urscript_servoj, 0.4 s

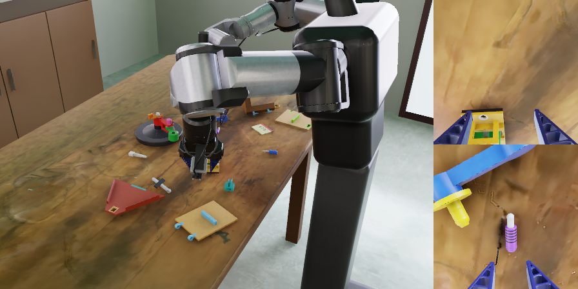R joints -89 -44 84 -81 -92 70 42, 414 -97 47, 1 0 -100, -96 -27 -1, 28. L joints -82 82 -96 -125 78 42 -92, 316 183 47, 12 -22 -97, 91 42 2, 54. Camera -241 1130 788, 40 -76 -51, -88 -47 0
servoj([-1.5589, -0.7760, 1.4705, -1.4224, -1.6111, 1.2268, 0.7244]) # right
rq_move(186) # right
servoj([-1.4313, 1.4324, -1.6800, -2.1868, 1.3562, 0.7385, -1.5980]) # left
rq_move(122) # left

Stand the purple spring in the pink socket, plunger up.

servoj([-1.5230, -0.7525, 1.4829, -1.3834, -1.5994, 1.1957, 0.7019]) # right
rq_move(188) # right
rq_move(125) # left
